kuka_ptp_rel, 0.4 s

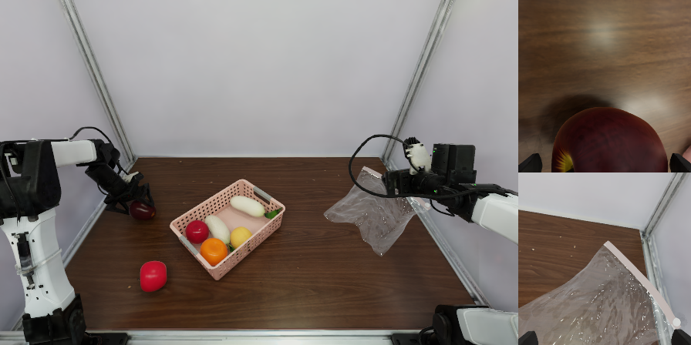R joints 1 62 44 -11 2 -9, 362 -401 207, 87 -2 -49, 6 -99 15, 95. L joints 9 118 89 -62 22 9, 391 400 48, 5 -37 -93, 1 -93 37, 94. Camera -173 1 651, 78 0 -63, 0 -100 0

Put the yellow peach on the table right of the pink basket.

L: PTP_REL {A1 -4.93, A2 -4.41, A3 2.69, A4 -6.16, A5 -2.62, A6 -9.38}
L: GRIP(94.8)
